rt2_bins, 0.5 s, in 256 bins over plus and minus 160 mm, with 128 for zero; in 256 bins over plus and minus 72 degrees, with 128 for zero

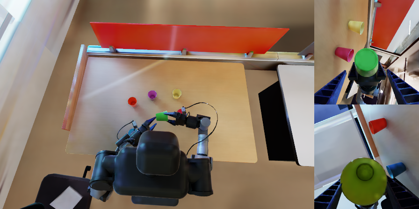R 345 -63 191, 27 95 -14, -34 -4 -94, 75. L 305 7 203, 75 -61 -24, 34 4 94, 84. Camera 49 -25 1346, 32 2 -95, 5 -100 0

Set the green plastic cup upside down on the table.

0 128 128 128 128 128 128 168 146 113 123 128 128 128 46
